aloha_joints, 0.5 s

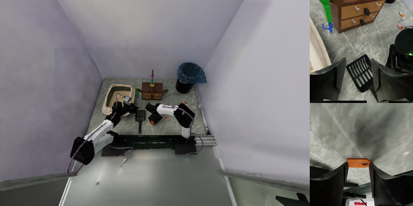R joints 53 108 65 -47 0 97, 168 -24 13, 0 0 -100, -70 -71 0, 46. L joints -22 53 22 11 16 -10, 269 135 156, 74 -60 -31, -54 -80 26, 53. Camera -164 2 957, 50 -5 -86, -2 -100 4
[-0.380, 0.928, 0.391, 0.201, 0.285, -0.168, 0.61, 0.924, 1.876, 1.130, -0.816, -0.003, 1.696, 0.54]

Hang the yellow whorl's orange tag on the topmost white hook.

[-0.107, 0.618, 0.149, 0.436, 1.103, 0.033, 0.66, 0.903, 1.784, 1.168, -0.865, -0.038, 1.492, 0.40]
